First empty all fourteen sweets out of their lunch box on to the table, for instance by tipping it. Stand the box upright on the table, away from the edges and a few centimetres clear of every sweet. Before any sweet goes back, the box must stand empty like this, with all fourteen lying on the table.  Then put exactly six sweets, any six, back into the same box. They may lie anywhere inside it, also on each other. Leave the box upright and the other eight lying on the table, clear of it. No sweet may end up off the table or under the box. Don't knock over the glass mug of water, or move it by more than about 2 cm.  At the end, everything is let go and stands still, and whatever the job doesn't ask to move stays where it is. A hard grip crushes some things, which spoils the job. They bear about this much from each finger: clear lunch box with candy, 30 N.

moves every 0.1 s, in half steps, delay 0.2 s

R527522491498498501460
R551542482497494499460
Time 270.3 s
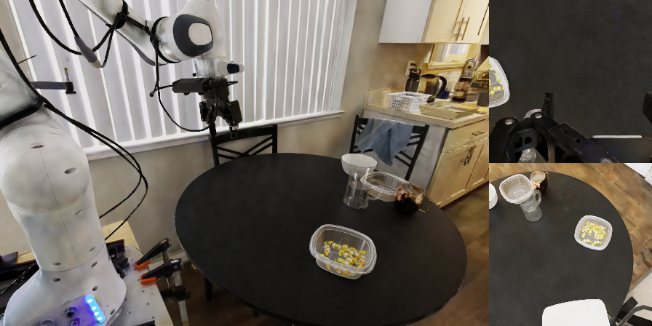C524 R482566430515599496428514568087e402463343

R589572469496490500460
R617596458493486499460
R631612452491486499468
R634618453491484499478
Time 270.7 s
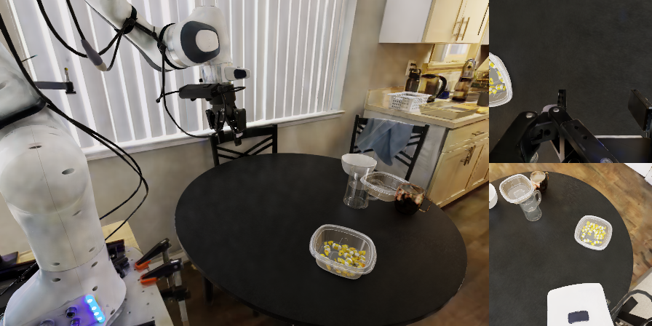C524 R491573427515599495427515566054e408463347

R634616457488484498488
R635612461487482494500
R639608466487484488500
R642608467485484484500
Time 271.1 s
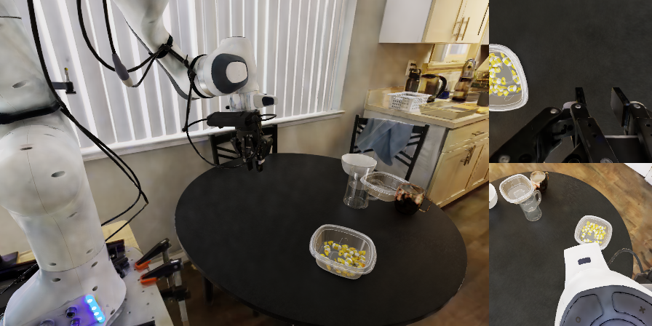C524 R509590418517598490423519561031e424464356

R639612466484486483500
R637616467486488482500
R628620470486490482500
R622624471486490482500
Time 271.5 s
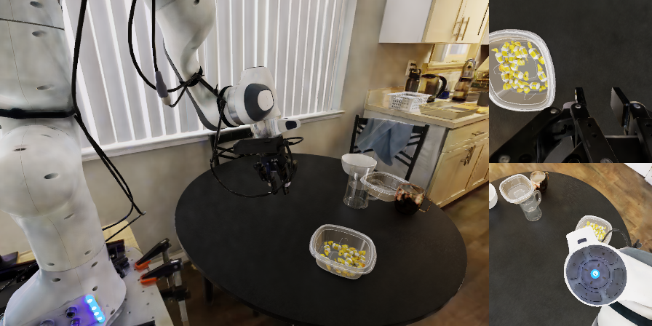C524 R529606411526595484420530552031e441470363

R597612478488492481500
R577598487489492483500
R549562500493494488500
R531530507496496491500
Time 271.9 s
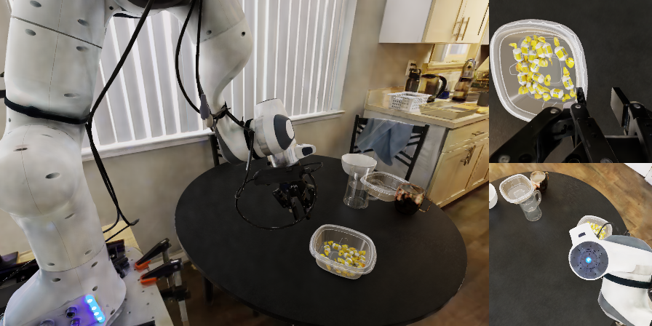C524 R543623405534592480421540546031e456479370

R522506511500498494500
R514494507500500494500
R510492504
R507494501
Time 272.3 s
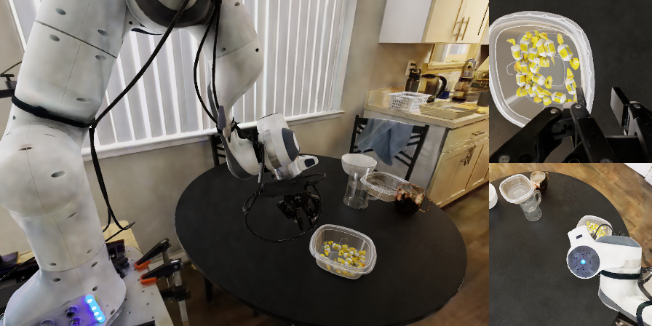C524 R545628406536591479421542544031e460484373

R504498500
hold
hold
hold
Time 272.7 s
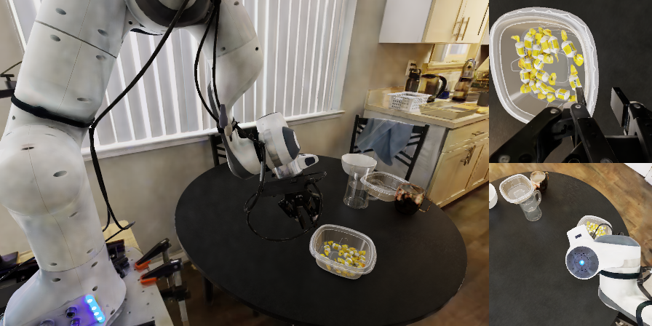C524 R546627406538590478422544544031e460484374

hold
R512524491
R524548484
R532570478
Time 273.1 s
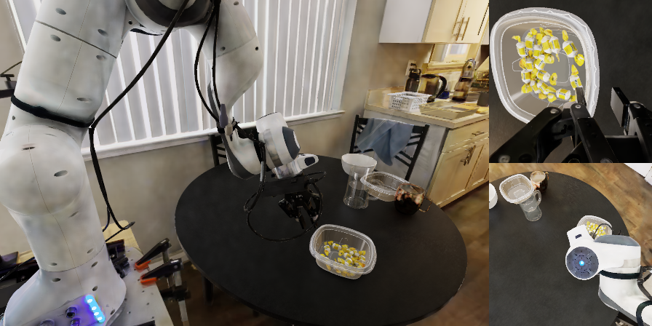C524 R547627406538590478422544544031e461485375

R538584481
R533576487
R528562495
R520538501
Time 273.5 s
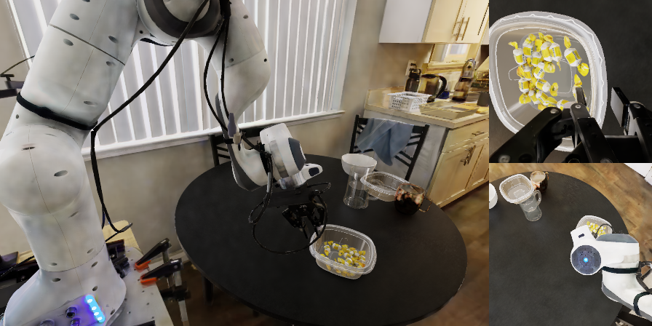C524 R550636402538590478422544544031e465490377

R514518503
R510506504
R505500502
R503500501500498500477
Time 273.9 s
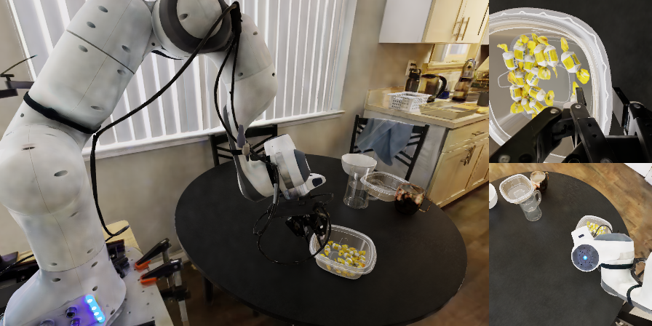C524 R553641402538590478422544544031e468494378

R502502499500498500477
R500502500501500502480
R500502500501500502490
hold
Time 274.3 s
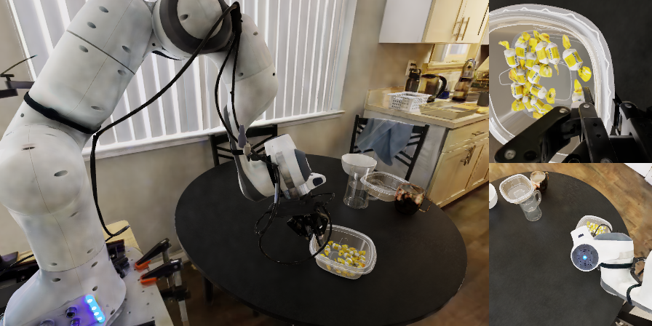C524 R553641402539590478421544543009e469494378

hold
R500490500
R500480500
R498468501
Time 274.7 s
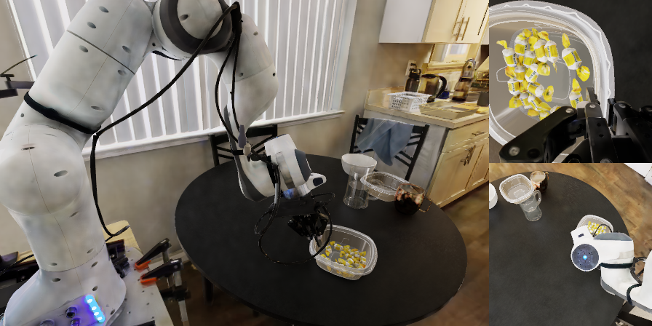C524 R553641402539590478422544543009e469494378

R498458501
R496460500
R493466499
R488474496
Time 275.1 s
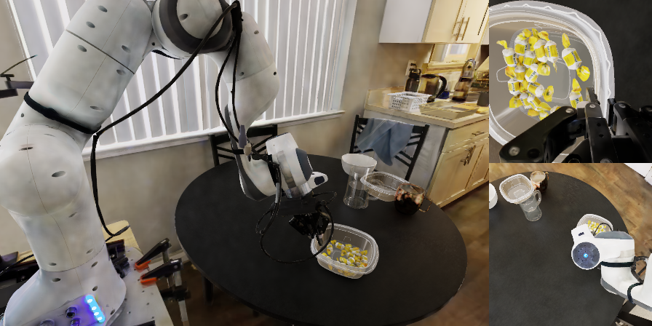C524 R554639403539590480422544544009e469494377

R484480493
R484482493
R484482491
R484482491
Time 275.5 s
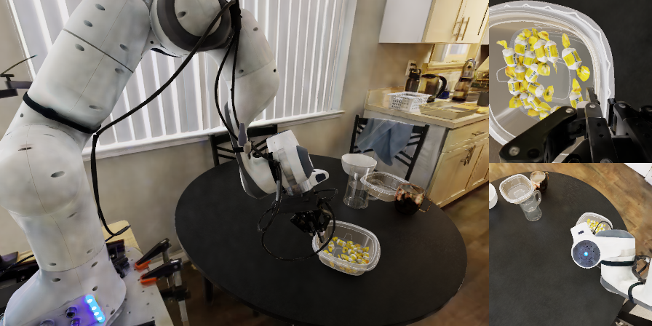C524 R555638403539590480422544544009e468493377

R486486493
R489490494
R494496496
hold
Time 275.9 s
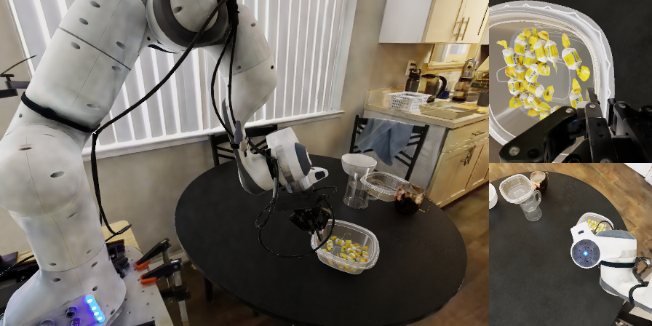C524 R553636402538590479421544543009e467491376

hold
R503504501
R503504503
R503504503
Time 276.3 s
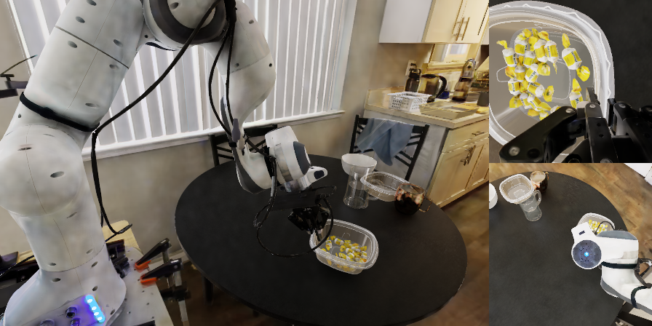C524 R552635402538590478421543543009e467490375

R503502503
R503502503
R505502502
R505502502
R505502502
R497486503509496512500
R489468504517494526500
R473444502527498541500
R457420496533504549500
R441410493536512552500
R429410496537516554500
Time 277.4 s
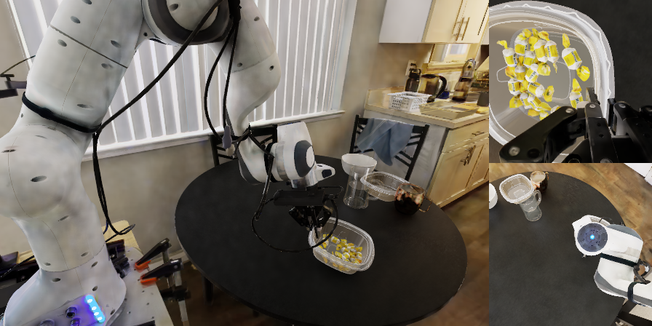C524 R550631404520597489416523549009e468487365

R426420499539518555500
R427432501541520555500
R441442502544522551500
R453448502544524551500
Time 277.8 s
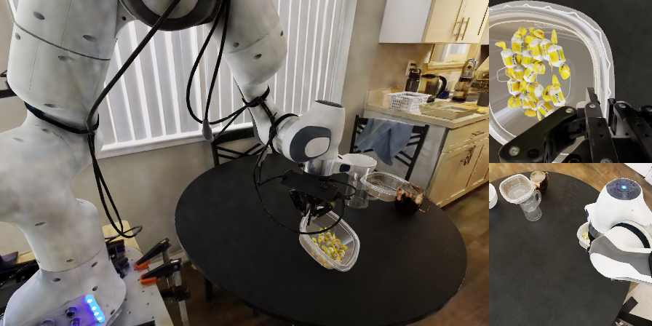C524 R540619404489599510420486558009e466482351

R467456503548522550500
R478464504550518549500
R490470508549514547500
R500474511548510545500
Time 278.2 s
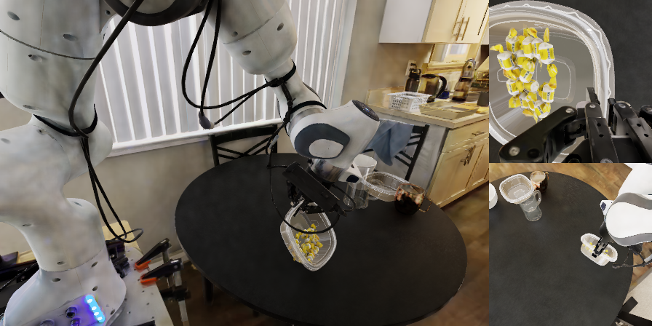C524 R531611404466587534435451558009e466482341

R509480512544506540500
R515482511540504536500
R519488510534504532500
R518492508531504529500
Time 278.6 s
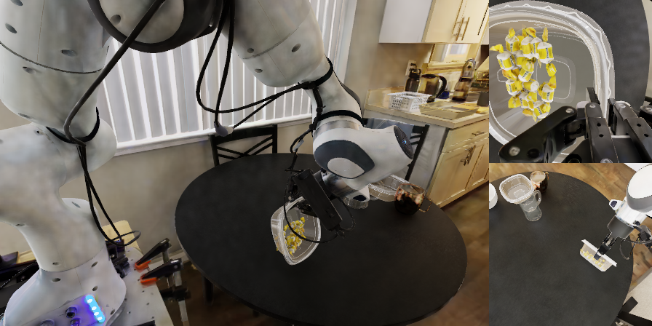C524 R528606404450568553449427546009e471488333

R514498509522504523500
R509500512518504519500
R481502538512502514500
R454502562509502512500
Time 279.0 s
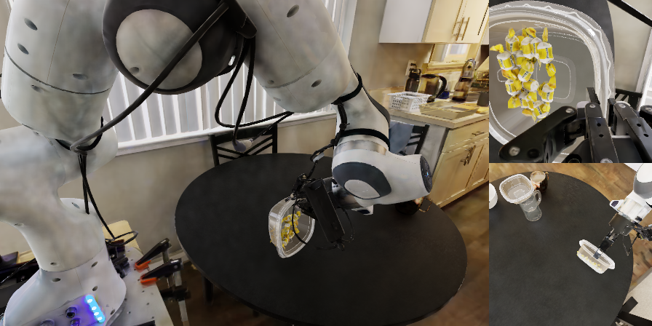C524 R528604406443553562459416535009e476495329

R424502589506502510500
R400506605504502509500
R387514610500504506500
R380518608497504503500
